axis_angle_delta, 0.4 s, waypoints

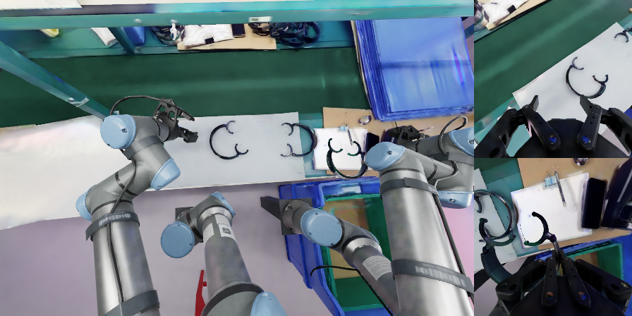R 221 -517 157, -1 0 -100, -28 -96 0, 12. L 408 221 180, 35 -25 -90, -59 -81 0, 88. Camera 166 53 799, 17 -4 -98, -7 -100 3

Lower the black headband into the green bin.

right position: -13.1 -9.2 -0.4; rotation: 0.00 -0.01 -1.00 21.3; gripper: 0.0
left position: 2.8 6.9 0.2; rotation: 0.01 0.00 1.00 23.7
